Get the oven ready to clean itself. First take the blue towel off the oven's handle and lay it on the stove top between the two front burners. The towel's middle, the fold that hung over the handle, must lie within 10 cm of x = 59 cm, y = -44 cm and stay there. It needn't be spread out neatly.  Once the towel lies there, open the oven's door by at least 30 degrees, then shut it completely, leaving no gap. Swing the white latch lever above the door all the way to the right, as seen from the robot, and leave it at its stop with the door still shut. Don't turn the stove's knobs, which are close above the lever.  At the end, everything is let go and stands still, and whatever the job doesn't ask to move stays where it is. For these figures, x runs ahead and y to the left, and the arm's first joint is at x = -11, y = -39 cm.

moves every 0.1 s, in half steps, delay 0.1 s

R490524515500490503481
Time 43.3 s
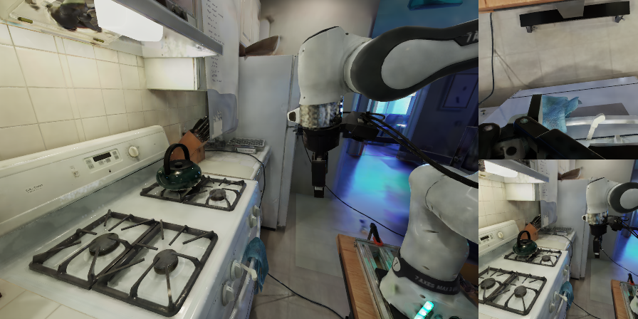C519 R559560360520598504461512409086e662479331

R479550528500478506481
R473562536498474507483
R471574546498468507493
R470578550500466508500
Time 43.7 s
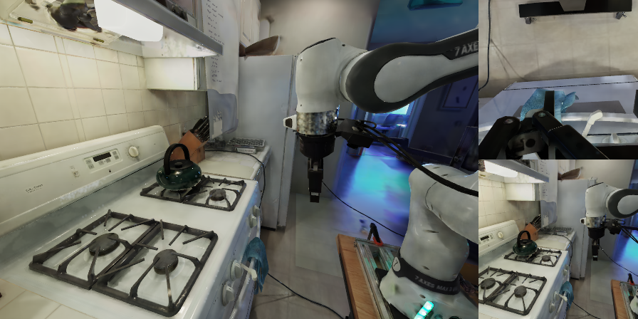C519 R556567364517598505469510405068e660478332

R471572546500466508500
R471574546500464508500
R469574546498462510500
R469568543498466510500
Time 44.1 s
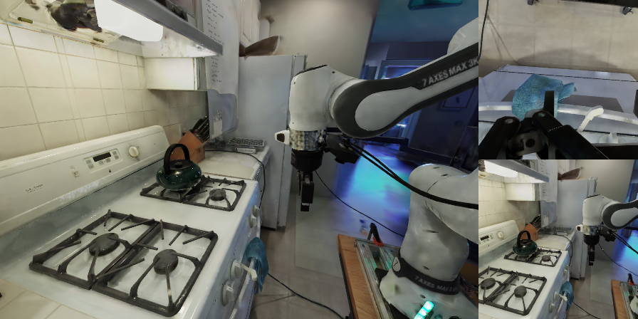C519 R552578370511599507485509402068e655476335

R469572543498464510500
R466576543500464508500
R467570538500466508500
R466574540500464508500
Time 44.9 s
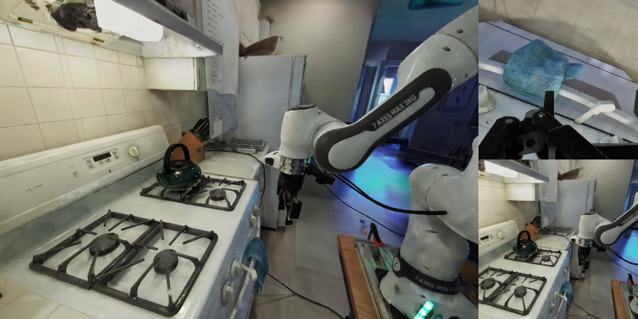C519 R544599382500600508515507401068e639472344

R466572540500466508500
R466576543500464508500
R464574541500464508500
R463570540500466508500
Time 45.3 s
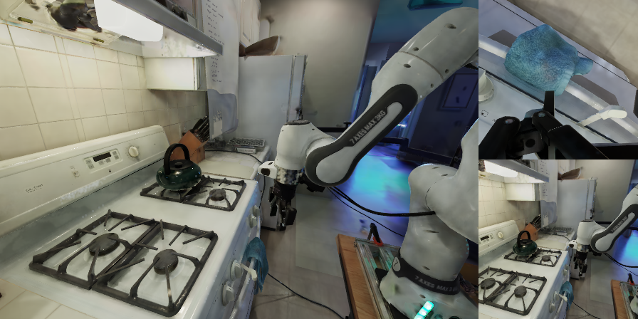C519 R539611389494600507533508406068e627472350

R469550529500476506500
R469542526500480506500
R469534523500482506500
R469530523498484507500
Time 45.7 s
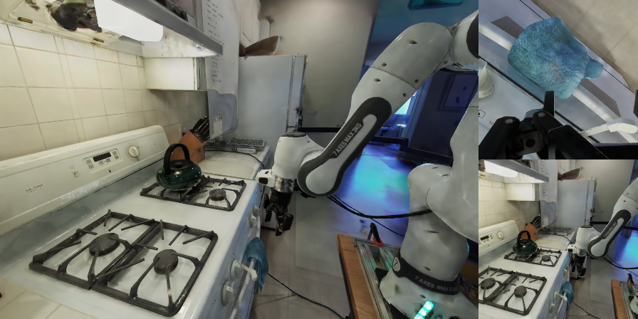C519 R537618392491599505542509410068e618473353

R474526522500486506500
R475522520500488506500
R477518519501488504500
R478516518501488504500
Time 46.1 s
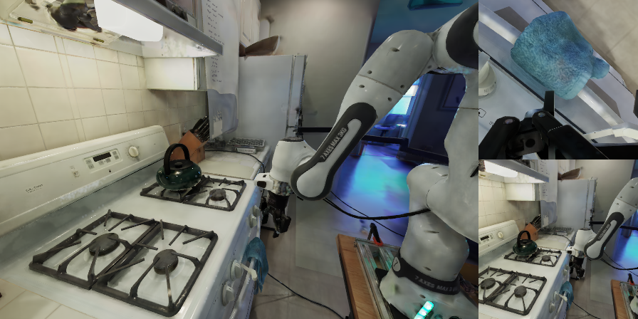C519 R536621394490599504546509412068e613474355

R478516518501490504500
R480516516500490506500
R481512515501492504500
R483508511501494504500
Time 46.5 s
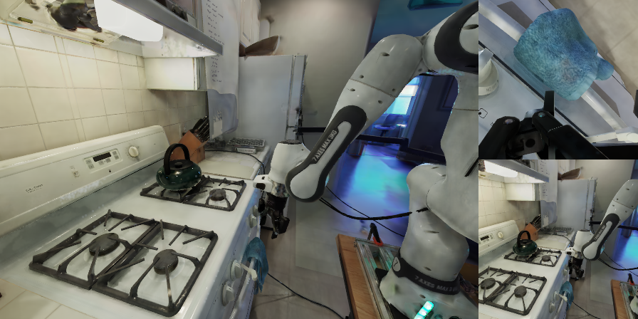C519 R534624395489599503550509414068e609475356

R486502508
R486498505
R486496505
R486496505
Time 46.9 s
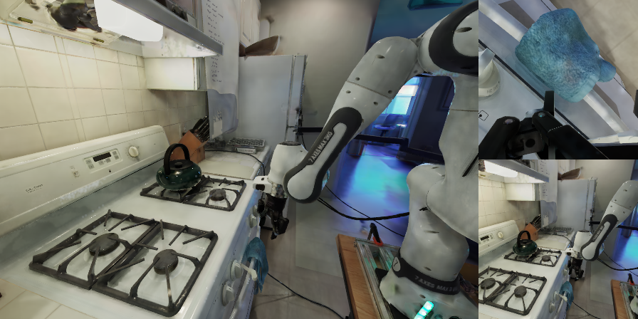C519 R534624396488599504551509414068e608476356

R488498505
R493500504
hold
hold
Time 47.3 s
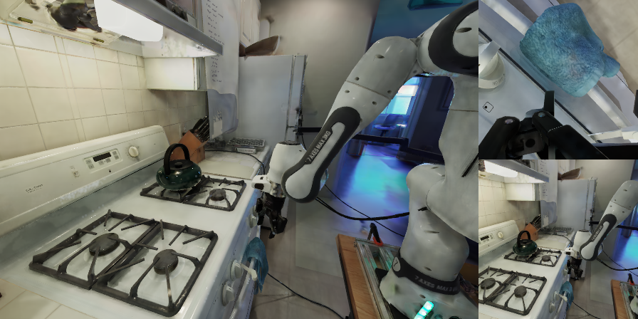C519 R532624396487599504551510415068e607476356

hold
hold
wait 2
R492524494501500504500
R482550489502500511500
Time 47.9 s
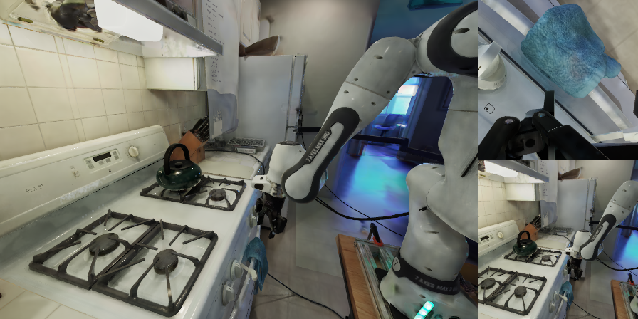C519 R532624396486599504551511415068e605477356

R477576484505500517500
R477596478506498516500
R481602482506498516500
R478594488505500514500
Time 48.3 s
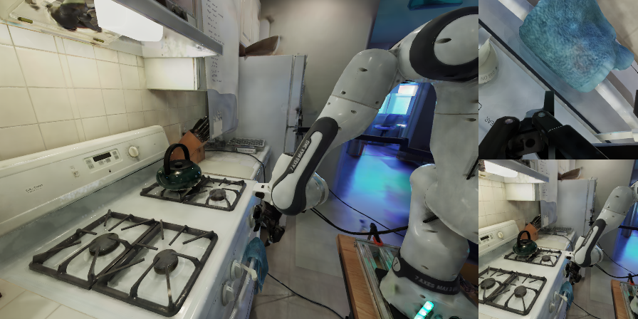C519 R529635393477597508550518415068e596481361

R475572496502500514500e456572638
R469560502499502514500
R469550504498502513500
R467540503498502513500
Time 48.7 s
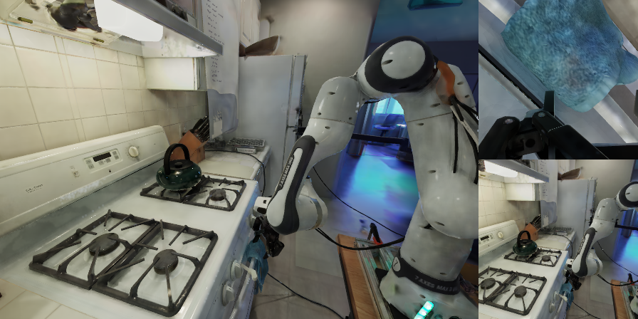C519 R528645393473596510549523416068e589490376

R469528499497500511500
R473522498498498510500
R475516499497498508500
R476512498498498507500e494518520
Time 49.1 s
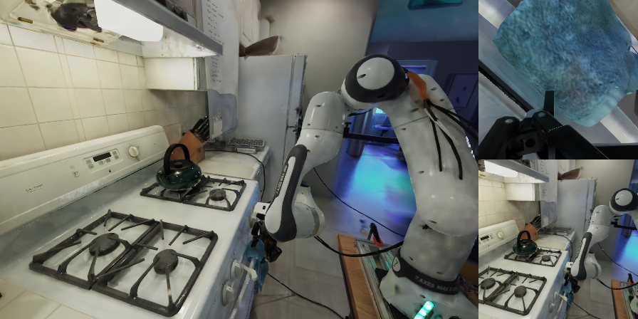C519 R526650394470595511548525416068e586497384

R480512496497498506500e494514514
R486516494496500504500
R490516493
R486508494
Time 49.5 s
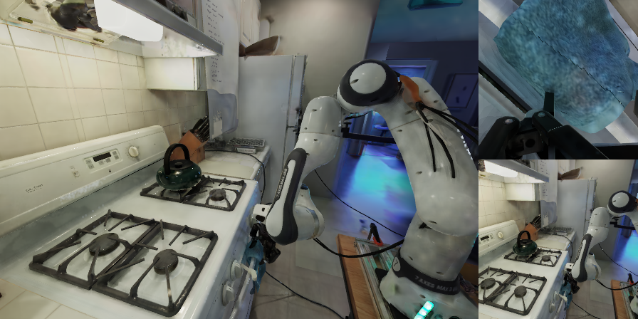C519 R526652394470595510549524416068e585499386

R483502494
R483496494
R483496494
R483496494
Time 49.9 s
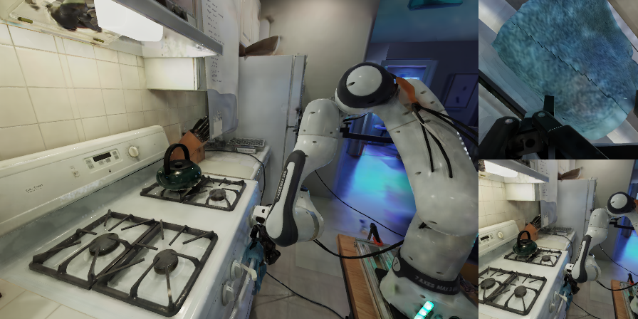C519 R526653394470595510549525416068e585500387

R483496494
R487496495
R492496497
R497496500
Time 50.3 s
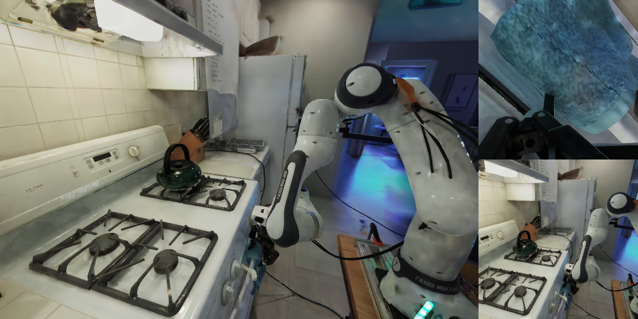C519 R524653393468594509548524416068e585500387

hold
hold
hold
hold
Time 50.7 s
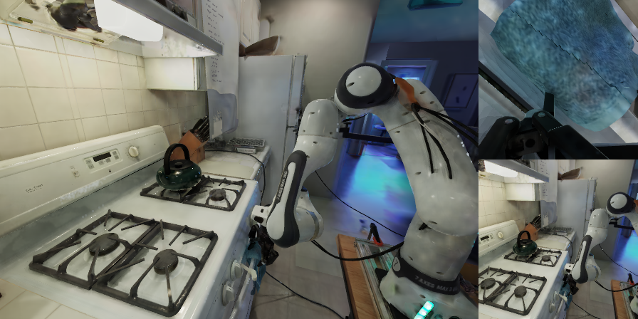C519 R524653393468594510547525415068e585500387

R509498497
R517498495
R517498495
R524498494
R526498492
R529498493
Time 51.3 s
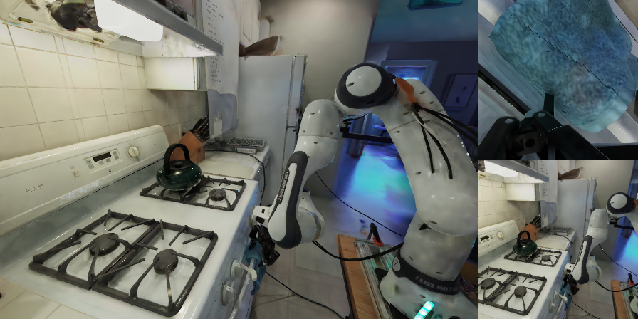C519 R525653393468594510548525416068e585500387

R530498491
R532498490
R530496488e514490503
R527498488e513490502
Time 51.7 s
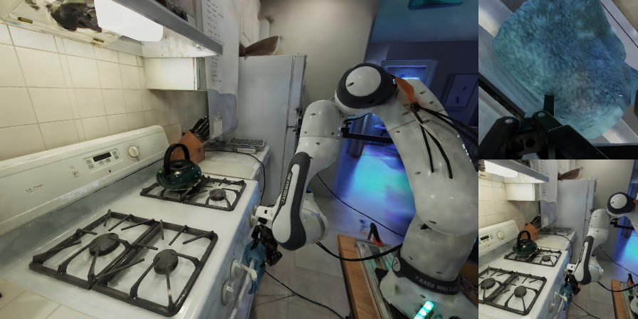C519 R527653393467594511547526416068e585500388

R523498490
R523498492
R520498492
R520498492
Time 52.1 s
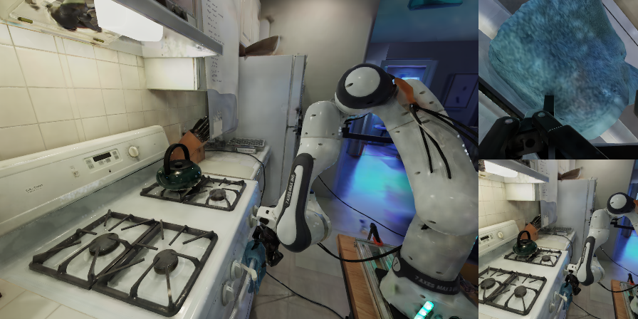C519 R527653392467594510547526416068e586500388

R520498492
R520498492
R517498495
R509498497
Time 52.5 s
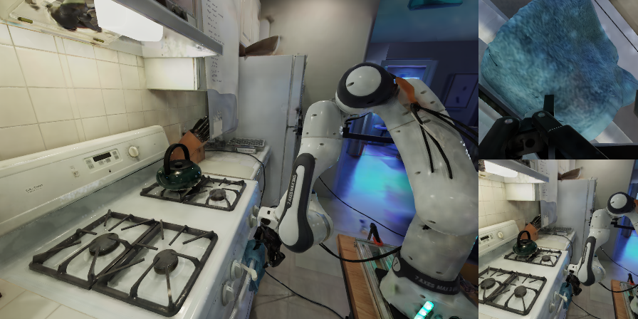C519 R530653391468594510547525416068e586500388

hold
R494496503
R491494503
R491494503
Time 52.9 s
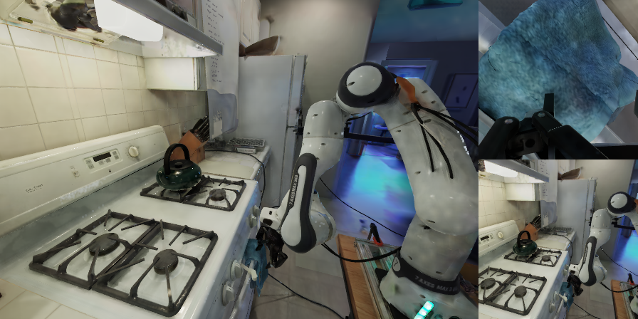C519 R531653391468594510548524416068e586499388

R491496503
R492496500
R493498498
R494500500
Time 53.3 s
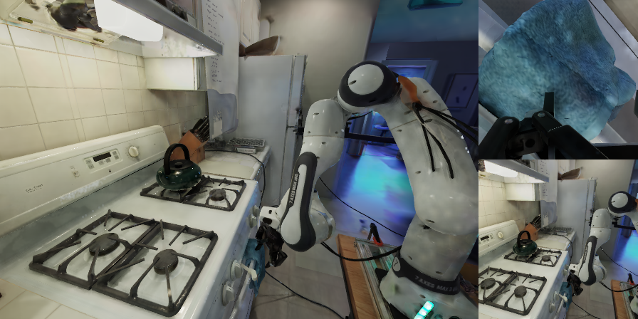C519 R530652391468594509548525416068e587499387

R496502501
hold
hold
hold
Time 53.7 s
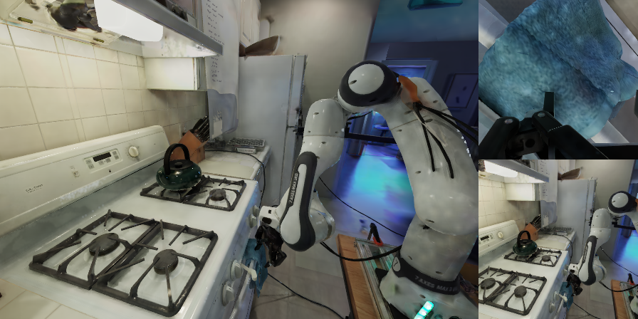C519 R530652391468594509548525416068e587499387

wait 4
R501494499
R501484499
R504472499504490499500
R507460502506482497500
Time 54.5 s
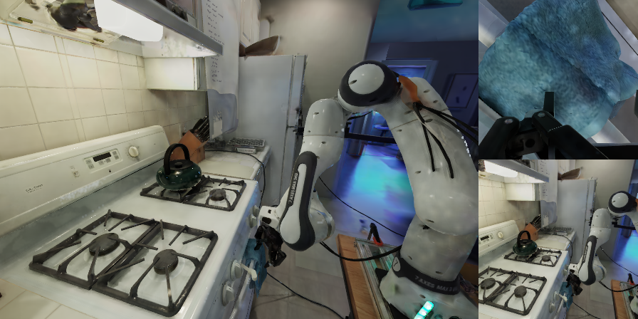C519 R529652391468594509548524416068e588498387

R507456513513468496500
R506456524517458495500
R506468536519450494500
R507482546520448492500
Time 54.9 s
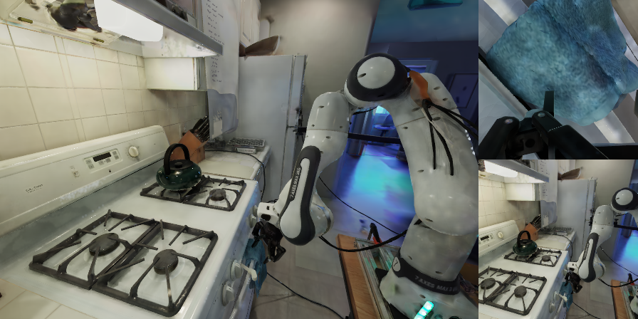C519 R528647393467594508561528426068e590494384

R505502547521446494500
R501518545523446495500
R499532537521448497500
R496540525519452496500
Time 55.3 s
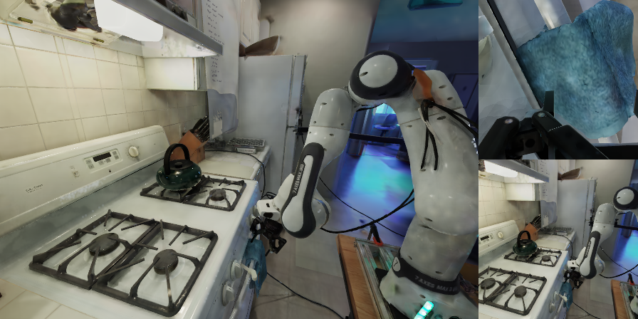C519 R528647399467594509578533446068e591494385

R494544517517460498500e463538518
R493534510513472499500
R491530505513478499500
R491526503511480500500
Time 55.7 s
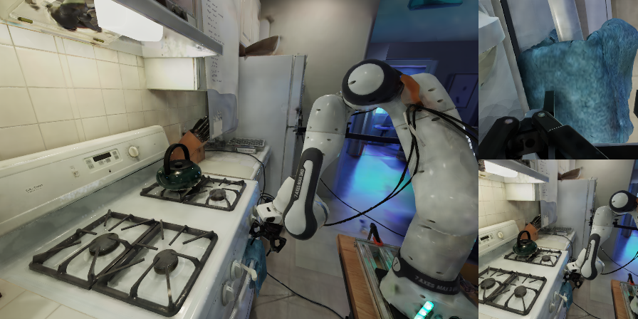C519 R529652401468594508586533460068e589497387

R490524504513480502500
R491526505513480502500
R495528507513480502500
R494526505511484500500
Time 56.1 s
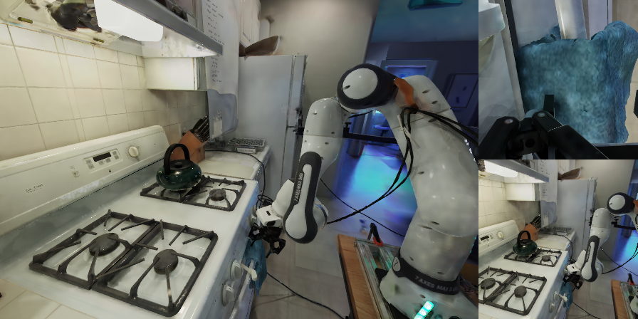C519 R529654401467594508589533468068e587499388

R494520505510488502500
R493514504508492503500
R494510505507494502500
R496508504507494502500
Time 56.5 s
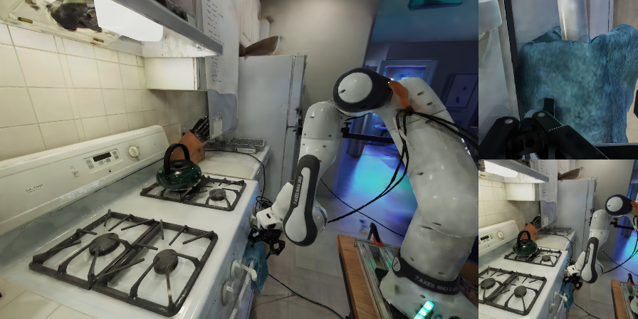C519 R528656401467594508590534471068e585500388

R497508506507494502500
R496506504507494502500
R497506503504496502500
R496506501
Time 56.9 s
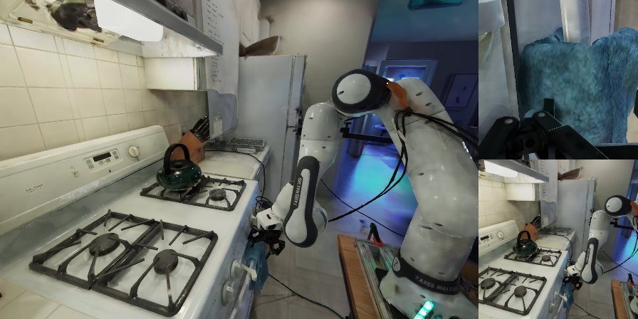C519 R528656401467594510590535474068e584501388

hold
hold
hold
hold
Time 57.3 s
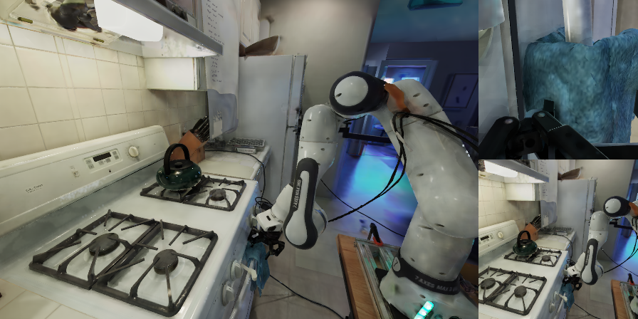C519 R528657401466594510590535475068e584502388

hold
hold
hold
hold
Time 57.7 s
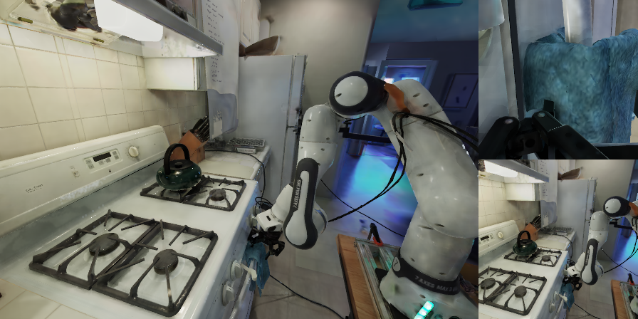C519 R528657401466594510590535475068e584502388

hold
R500498500500500500460
R500498500500500500460
R500498500500500500460
R504498499500500500460
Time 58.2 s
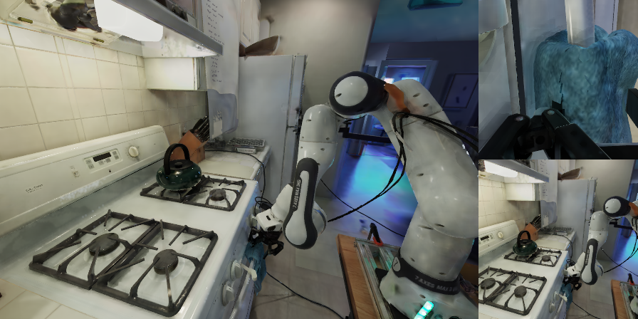C519 R527657402466593510590536475052e584502388

R506500497500500500460
R506500497500500500460
R506500497500500500460
R506500497
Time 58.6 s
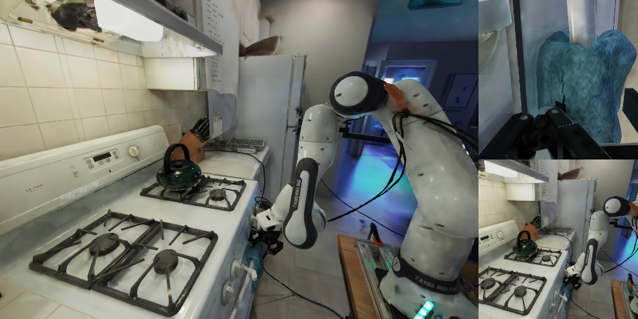C519 R527657402466593510590536475052e584502388

R506500497
R506500497
R506500497
R506500497
R506500497
R506500497
R506500497
R506492497499500499490
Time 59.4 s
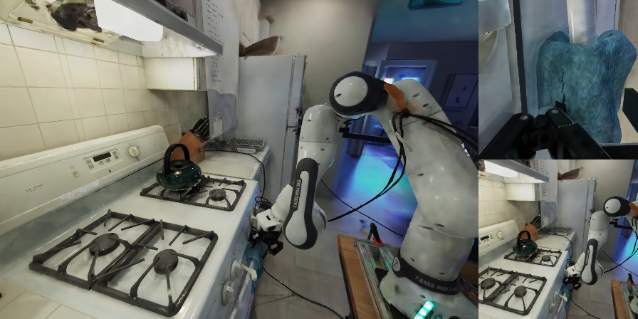C519 R527657402466593511590536475052e584502388

R506484497499500496490
R509478497
R509470497497500494490
R511460498497500491490
R511450498496500487490
R516430499495502483490
R520412501495502477490
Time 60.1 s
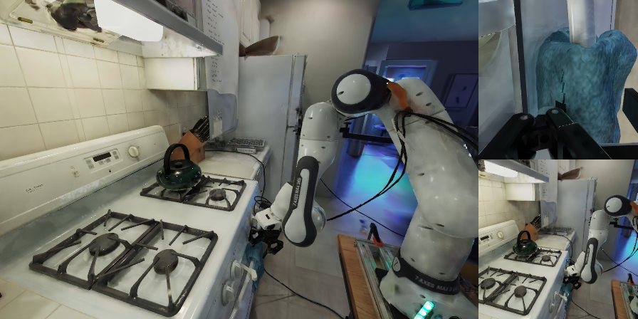C519 R528655402469595508591532475051e586498385

R524378502493502469490
R528350501492502461490
R522328491490504460490
R512362483491504473490
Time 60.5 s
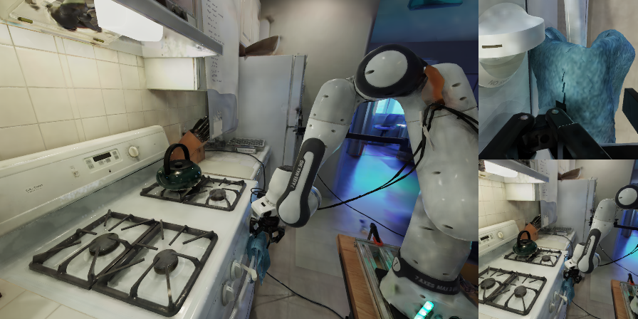C519 R532638404488599505596513475051e595485370

R501360480492506477490
R495364477494504481490
R488354475495504483490
R476340471496504490490
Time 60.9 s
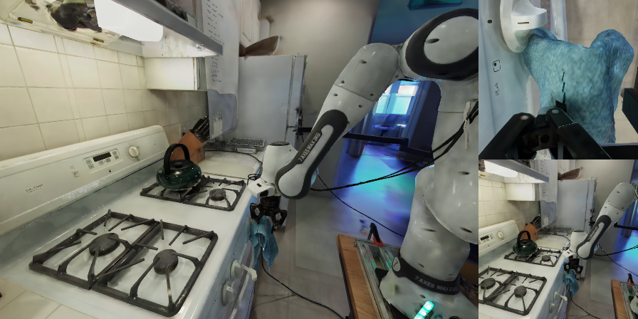C519 R533623401497600502597504475051e607477359

R469330466496504493490
R456332464497504494490
R443336465
R416354471
